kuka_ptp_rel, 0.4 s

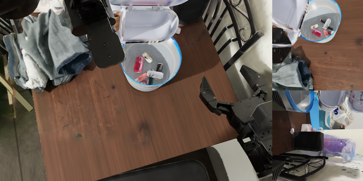R joints 49 -9 -6 -147 -10 17 3, 376 -243 141, 96 11 -27, 11 -99 0, 108. L joints 54 152 60 -97 8 -18 -66, 471 53 255, 25 -7 -97, -12 99 -11, 6. Camera 159 29 777, 29 -5 -95, -18 -98 0

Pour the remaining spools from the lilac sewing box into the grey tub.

L: PTP_REL {A1 0.39, A2 2.67, A3 0.46, A4 -1.98, A5 -6.98, A6 1.66, A7 4.59}
L: GRIP(0.0)
